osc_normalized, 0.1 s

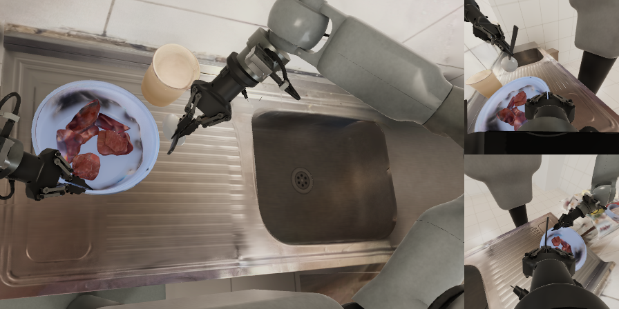R 368 -44 328, -44 40 -80, 58 81 9, 5. L 285 95 209, -16 -81 -57, -95 29 -14, 5. Camera 139 213 1020, 25 -46 -85, -7 -89 46

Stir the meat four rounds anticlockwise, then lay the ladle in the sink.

[-0.007, 0.029, -0.004, 0.008, 0.023, -0.029, 1.00, 0.000, 0.000, 0.000, 0.000, 0.000, 0.000, 1.00]
